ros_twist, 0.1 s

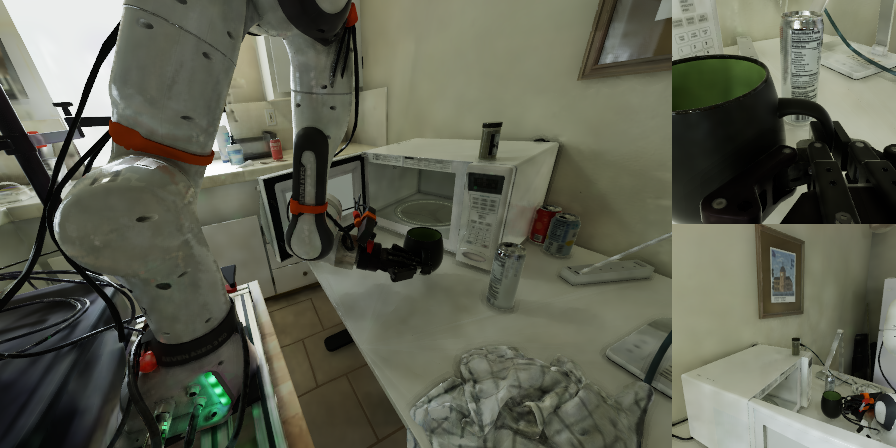R 481 -2 100, 80 -56 -22, -58 -81 -3, 12. Camera 96 -384 469, 35 84 -42, 90 -42 -9

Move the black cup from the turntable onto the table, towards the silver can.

twist: {linear: {x: -0.121, y: -0.138, z: -0.068}, angular: {x: 0.02, y: -0.02, z: -0.32}}
gripper: {position: 0.000}
